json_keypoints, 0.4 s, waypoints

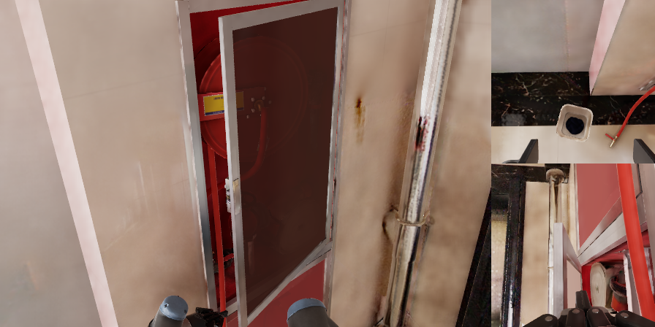R 574 -86 1003, 9 -93 -35, 100 10 0, 1. L 366 344 1039, 45 -1 -89, -2 -100 0, 87. Camera -286 477 2069, 70 -56 -44, -64 -77 -4
{"right": {"points": [562.9, 25.6, 1044.8, 563.5, -87.5, 1003.2, 584.3, -85.4, 1003.2]}, "left": {"points": [312.1, 345.6, 1145.9, 365.4, 290.8, 1039.0, 367.5, 398.2, 1038.9]}}

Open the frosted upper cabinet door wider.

{"right": {"points": [567.7, 0.0, 1044.3, 568.8, -113.1, 1003.0, 588.8, -111.1, 1003.0]}}
